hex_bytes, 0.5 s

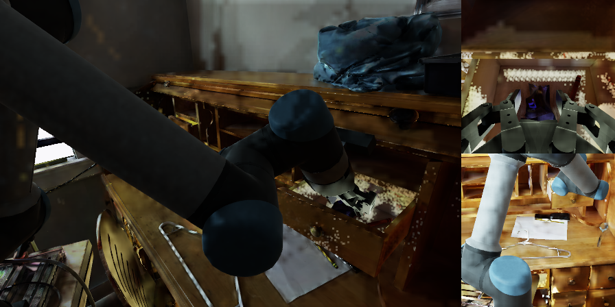R 223 311 428, 48 79 38, 62 0 -79, 52. Camera 504, -2 39 92, 100 6 0

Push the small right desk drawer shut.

8337DF7208008008005EA
